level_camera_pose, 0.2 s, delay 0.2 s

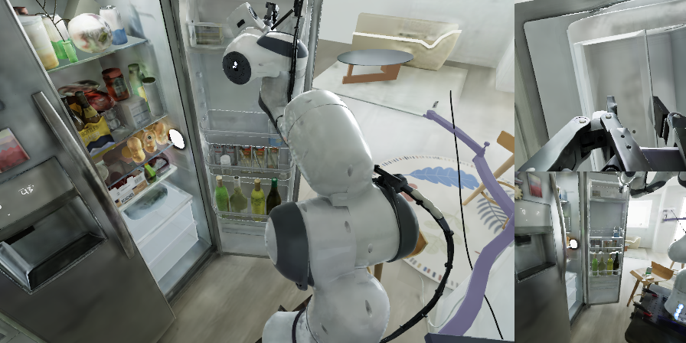R 47 208 906, 27 -4 96, -15 98 8, 36. Camera 1762, -1 66 75, 100 1 0
R512552476527496596485598508036

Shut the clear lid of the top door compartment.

R512562474526495597485598509036
